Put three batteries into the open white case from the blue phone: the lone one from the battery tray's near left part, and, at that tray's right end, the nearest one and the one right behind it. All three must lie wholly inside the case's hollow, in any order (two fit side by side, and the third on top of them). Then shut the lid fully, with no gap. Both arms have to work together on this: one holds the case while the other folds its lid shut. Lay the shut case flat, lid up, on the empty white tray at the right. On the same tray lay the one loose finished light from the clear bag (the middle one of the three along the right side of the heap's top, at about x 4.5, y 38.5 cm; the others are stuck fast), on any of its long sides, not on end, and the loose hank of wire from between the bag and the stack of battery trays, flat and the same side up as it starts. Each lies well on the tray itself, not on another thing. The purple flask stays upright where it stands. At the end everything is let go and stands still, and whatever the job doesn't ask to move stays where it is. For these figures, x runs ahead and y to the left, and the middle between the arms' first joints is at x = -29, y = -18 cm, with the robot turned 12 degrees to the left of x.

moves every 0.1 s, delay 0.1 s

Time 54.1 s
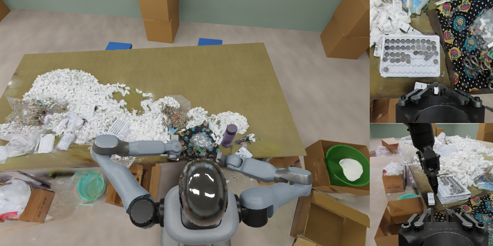C559 R503817367412540524527500596028e635740304 L481821372501598521600500496009e402705337

L498508496
L499509495
L499507496
L499507498
L499507498
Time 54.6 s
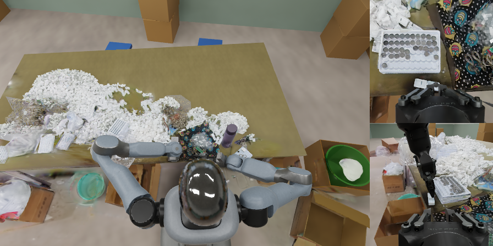C559 R503817367412540524527500596028e635740304 L481824370501598521600500496009e402706337

L499507498
L499505498
L499503499
L499502500e503497502
hold
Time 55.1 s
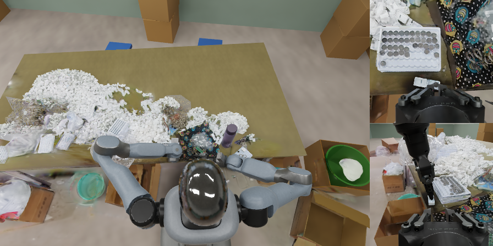C559 R503817367412540524527500596028e635740304 L481826369501598521600500496009e403707338

hold
hold
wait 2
L501502499
L502503499
L501502498
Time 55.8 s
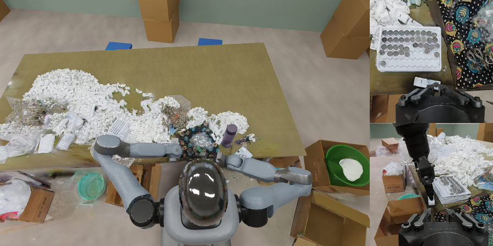C559 R503817367412540524527500596028e635740304 L481826369501598521600500497009e403707338

L500502498
L500501499500500500507
L500501499500500500507
L500501498500500500505
L500501498
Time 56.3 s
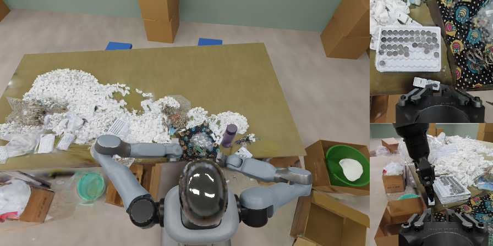C559 R503817367412540524527500596028e635740304 L481827369501598521600500497014e404707338

hold
hold
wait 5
L501487510
L502475519
L503480527502500500495
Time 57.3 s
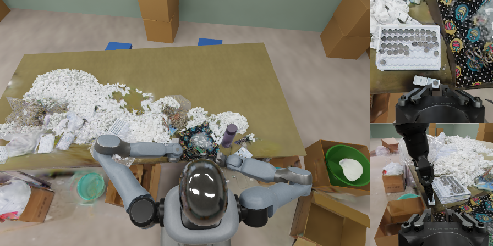C559 R503817367412540524527500596028e635740304 L481824370501598520600500496015e404706338

L501494523501500500495
L500500516500499500495
L500499515501499500495e500506500
L501500511501500500495e500507500
L500501508
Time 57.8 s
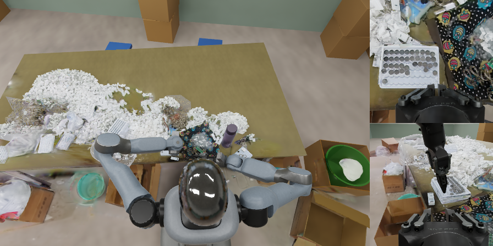C559 R503817367412540524527500596028e635740304 L482821378501598522600500496006e405704339

L500500508
L501499508
L501500508
L501500508
L501499505
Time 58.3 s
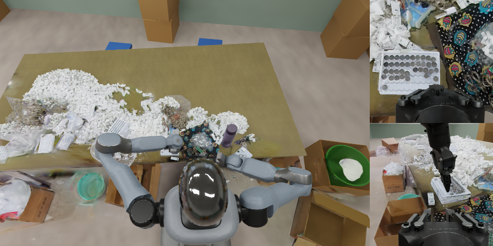C559 R503817367412540524527500596028e635740304 L481822382500598522600501496001e405705340

L501499502
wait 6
L500501503
L500502504
L500503505
L500503505
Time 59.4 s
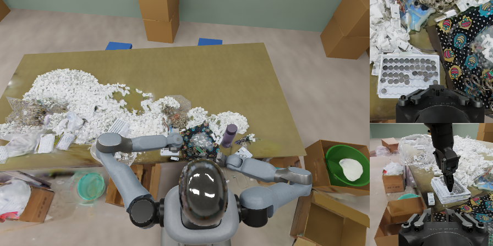C559 R503817367412540524527500596028e635740304 L482822383500598522600500497001e406705340

L500503503
L500503501
L500504500
L499504501
L499504500
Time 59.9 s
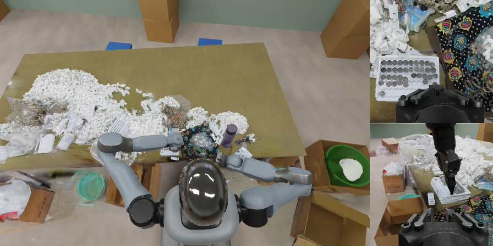C559 R503817367412540524527500596028e635740304 L482823385501598522600500496001e406706341

L499504500
L499504500
L500500500
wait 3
L500501500
hold
L497501500
L495501500
L493501500
L492501500
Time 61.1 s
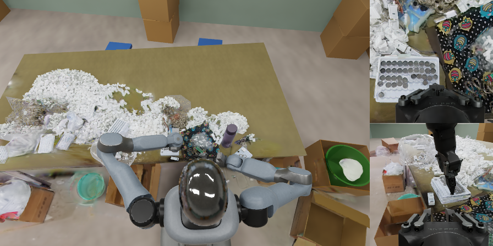C559 R503817367412540524527500596028e635740304 L482824385501598522600500496001e407707341

L495498499
L498495498
L500496499500500500515
L500498500500500500515
L500498501500500500510
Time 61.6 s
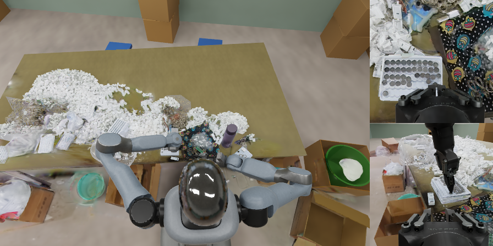C559 R503817367412540524527500596028e635740304 L480823384500598522600500497005e405706340

L500498501
L500498502
L500499502
L500499501
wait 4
L500501499
L499503498
L499504498
L500505497
